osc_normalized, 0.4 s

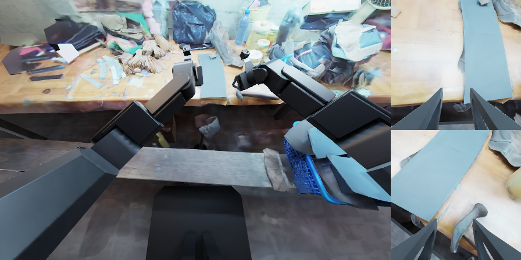R 696 -184 75, 58 27 -77, 50 -86 7, 51. L 688 31 90, 66 -14 -74, -3 -99 17, 39. Base. Camera 218 27 468, 49 -1 -87, -1 -100 1

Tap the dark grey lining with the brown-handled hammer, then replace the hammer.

[-0.098, -0.131, 0.001, -0.148, -0.012, 0.437, -0.04, -0.083, 0.107, 0.081, 0.005, -0.053, -0.009, 0.21, 0.000, 0.000, 0.000]
